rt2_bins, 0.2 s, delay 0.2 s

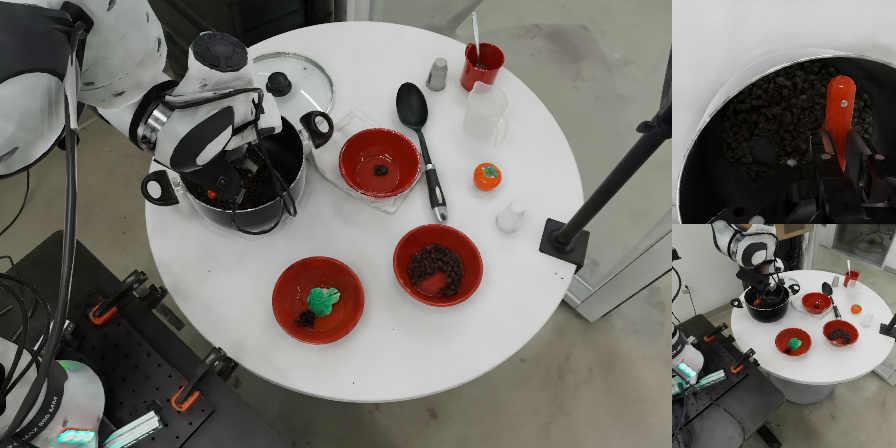R 443 112 129, -6 19 -98, -26 94 20, 15. Camera 181 -385 950, 35 30 -89, 65 -76 0

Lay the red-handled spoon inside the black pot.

0 128 128 113 128 128 132 255
